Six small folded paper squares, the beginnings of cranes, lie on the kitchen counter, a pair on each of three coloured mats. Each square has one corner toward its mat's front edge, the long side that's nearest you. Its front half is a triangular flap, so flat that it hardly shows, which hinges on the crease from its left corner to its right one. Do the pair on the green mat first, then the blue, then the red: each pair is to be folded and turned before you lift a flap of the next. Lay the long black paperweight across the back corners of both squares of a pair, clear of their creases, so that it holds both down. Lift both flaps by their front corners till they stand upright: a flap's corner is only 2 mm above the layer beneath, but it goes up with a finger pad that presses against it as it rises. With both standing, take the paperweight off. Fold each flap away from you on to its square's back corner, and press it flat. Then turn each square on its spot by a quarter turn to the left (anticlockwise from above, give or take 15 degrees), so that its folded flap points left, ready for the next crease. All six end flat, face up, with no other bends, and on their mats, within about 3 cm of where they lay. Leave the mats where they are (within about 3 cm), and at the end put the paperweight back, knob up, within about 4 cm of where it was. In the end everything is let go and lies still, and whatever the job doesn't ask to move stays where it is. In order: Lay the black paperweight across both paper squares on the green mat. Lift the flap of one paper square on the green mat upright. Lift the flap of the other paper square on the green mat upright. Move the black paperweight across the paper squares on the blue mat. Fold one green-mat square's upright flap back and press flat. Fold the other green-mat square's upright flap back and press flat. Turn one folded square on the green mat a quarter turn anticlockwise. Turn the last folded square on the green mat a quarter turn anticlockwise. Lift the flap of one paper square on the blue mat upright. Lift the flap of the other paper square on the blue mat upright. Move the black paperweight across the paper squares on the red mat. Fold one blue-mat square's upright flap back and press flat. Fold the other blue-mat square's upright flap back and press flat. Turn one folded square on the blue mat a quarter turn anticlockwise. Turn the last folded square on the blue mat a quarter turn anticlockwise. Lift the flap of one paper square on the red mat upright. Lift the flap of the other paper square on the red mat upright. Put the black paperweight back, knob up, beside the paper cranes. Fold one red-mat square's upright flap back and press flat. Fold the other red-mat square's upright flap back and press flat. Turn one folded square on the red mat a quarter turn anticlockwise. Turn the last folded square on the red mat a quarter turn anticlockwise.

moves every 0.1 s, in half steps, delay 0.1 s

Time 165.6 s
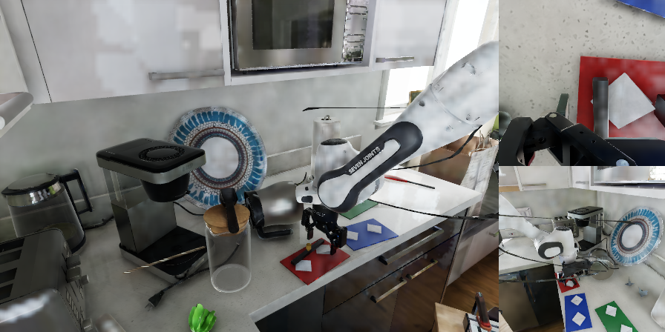C522 R552643426497600504563505422080e615512346

R495482503503500505500
R493476503
R493470505505500505500
R494474501
R496482499
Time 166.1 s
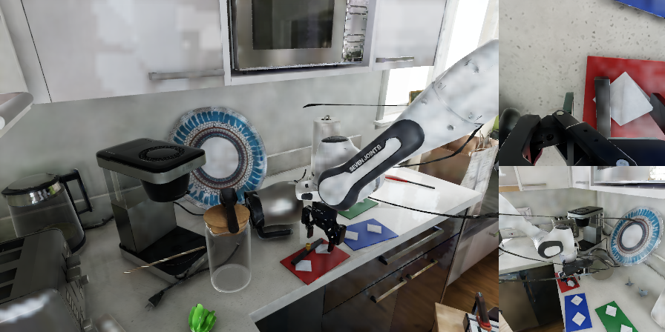C522 R551641427496600506563507423075e615512345

R499488496
R501494494
R501494494
R501494494
R501496494
R501496494
R504498493
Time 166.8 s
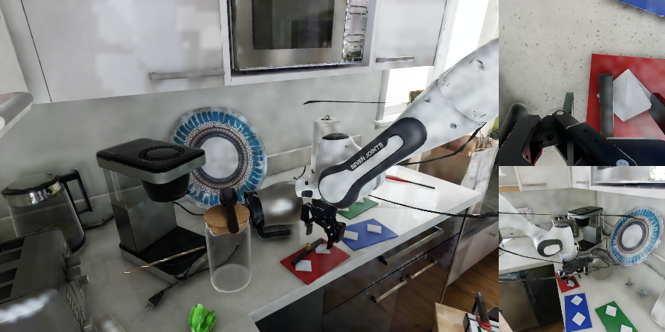C522 R550639427495600507563509423075e616511344

R504500493
R506502493
R505502495
R503502497
hold
